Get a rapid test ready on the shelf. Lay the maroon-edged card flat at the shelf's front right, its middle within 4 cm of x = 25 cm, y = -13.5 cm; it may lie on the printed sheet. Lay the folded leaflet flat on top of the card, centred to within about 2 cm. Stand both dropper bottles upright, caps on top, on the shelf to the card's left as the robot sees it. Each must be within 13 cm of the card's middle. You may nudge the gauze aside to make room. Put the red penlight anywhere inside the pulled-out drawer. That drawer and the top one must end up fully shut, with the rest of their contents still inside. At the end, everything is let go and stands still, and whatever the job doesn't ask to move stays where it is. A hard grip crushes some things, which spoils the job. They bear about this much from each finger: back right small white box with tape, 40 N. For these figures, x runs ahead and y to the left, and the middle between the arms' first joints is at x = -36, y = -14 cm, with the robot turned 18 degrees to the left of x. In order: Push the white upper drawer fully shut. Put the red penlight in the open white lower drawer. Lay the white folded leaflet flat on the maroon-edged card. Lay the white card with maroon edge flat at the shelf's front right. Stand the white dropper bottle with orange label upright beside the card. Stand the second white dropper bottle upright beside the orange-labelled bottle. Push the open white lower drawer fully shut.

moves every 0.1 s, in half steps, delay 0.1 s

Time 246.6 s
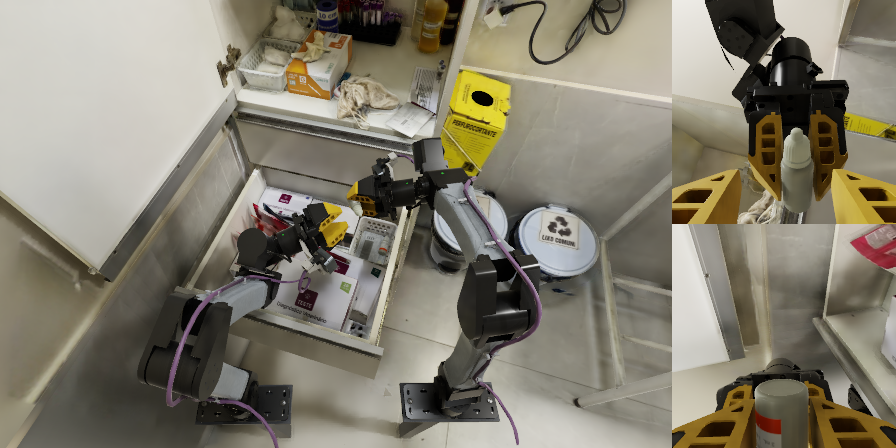C555 R506659372403524501524597493022 L503657360592479533524597494042

R500508500 L503514505
R500508500 L503512505
R500508500 L502508502
R500508500
R500508500
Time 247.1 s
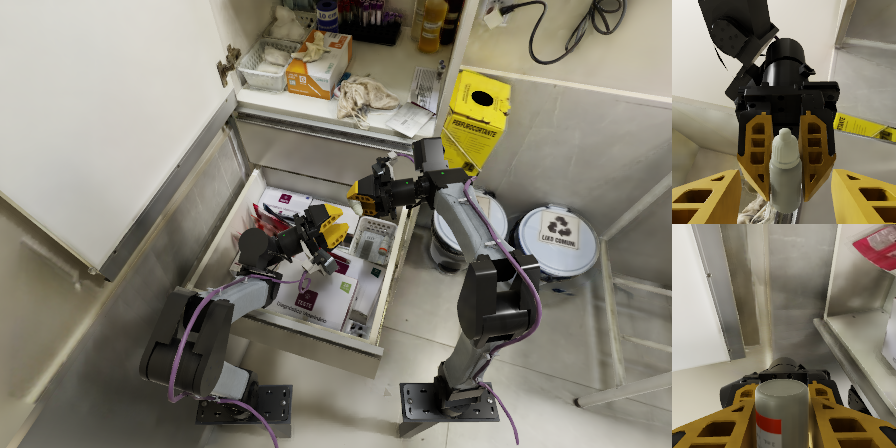C555 R506659372403523501523597494021 L503658360592480533523597492042

R500508500
R500508500
R500508500
R500508500
R500508500
R500508500
R500506500
R500504500
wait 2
L521496510
L543490519498496500500
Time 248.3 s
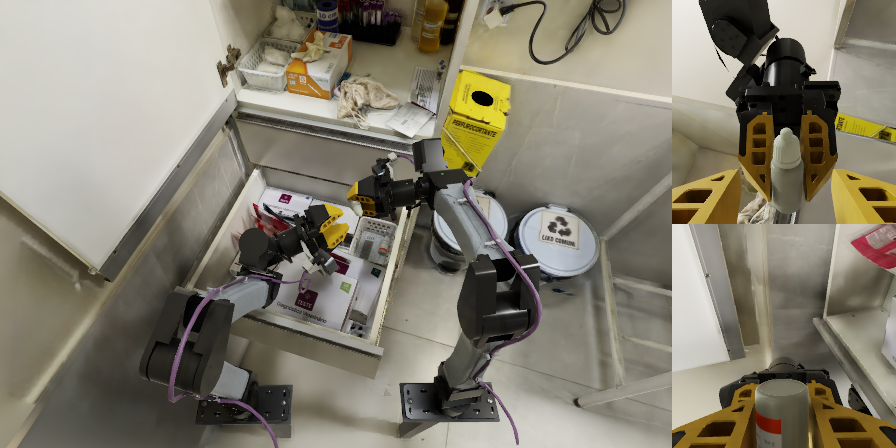C555 R506659372403524501523597493021 L503659360593481532523597492042

L553486525
L544476538500490498500
L520478540500486498500
L504486535498486500500
L497486528498488500460
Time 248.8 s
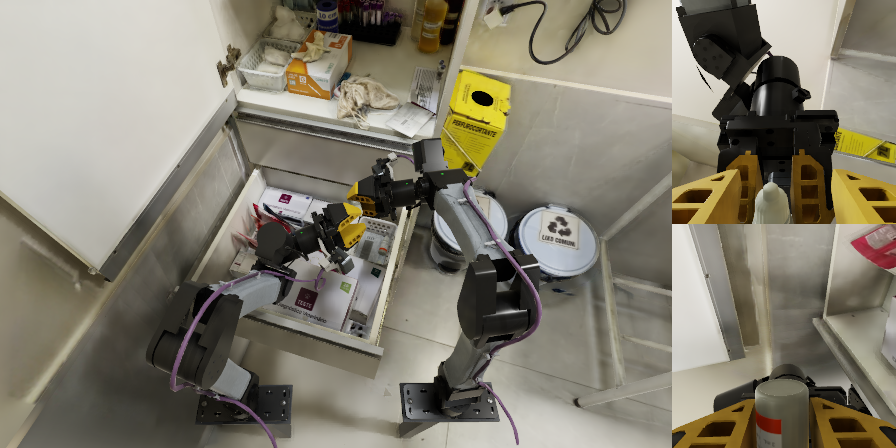C555 R506659372403524501524597493021 L512659360594481529522597490042

L496484524500490498460
R498496498 L497488520498492500480
R496494497 L497492518498492500484
R496494497 L497492518498494500484
R498494498 L497492516498494500484
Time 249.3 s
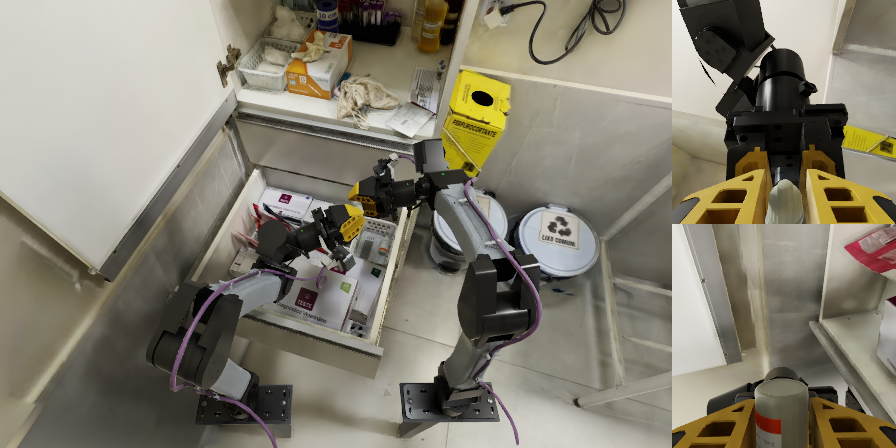C555 R507660373403525503525597493021 L512658361593481531522597491016

R497494495 L496492513498494498490
R497496495 L496494512500494498490
R495496493 L496494510500494498490
R495494493 L496494510500494498490
R495496493 L496494510500494498490
R495496493 L496494510500494498490
R495496493 L496494510500494498490
R495496493 L497494508500494498490
R495496493498496502522 L497494508500494498490
